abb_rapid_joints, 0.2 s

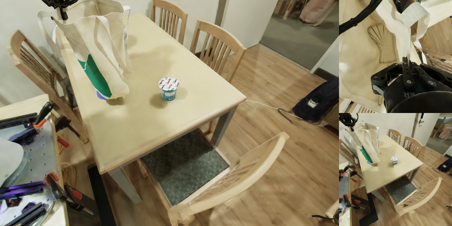R joints 26 -8 18 -133 5 123 -19, 340 337 357, -4 -1 -100, -87 50 3, 4. Camera 354 -421 595, 31 55 -77, 87 -49 0
MoveAbsJ [26.0,-8.1,17.7,-132.7,4.8,122.7,-18.7], vmax, fine, tool0;
g_MoveTo 3.9;

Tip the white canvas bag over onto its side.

MoveAbsJ [23.5,-1.4,14.2,-121.0,13.5,111.2,-19.3], vmax, fine, tool0;
g_MoveTo 0.2;
